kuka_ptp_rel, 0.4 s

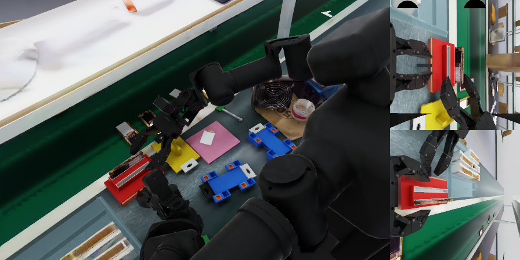R joints -65 -11 88 -71 -51 16 28, 457 251 60, 1 84 -55, 100 -1 0, 75. L joints 115 89 59 -136 73 -15 47, 372 292 34, 77 -1 -64, -2 -100 0, 36. Camera -56 497 862, 47 -44 -77, -69 -73 0

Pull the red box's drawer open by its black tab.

R: PTP_REL {A1 0.88, A2 2.10, A3 0.43, A4 3.58, A5 0.83, A6 -1.34, A7 0.76}
R: GRIP(40.7)
L: PTP_REL {A1 0.09, A2 1.52, A3 -0.46, A4 1.27, A5 0.45, A6 -1.13, A7 0.42}
L: GRIP(0.0)
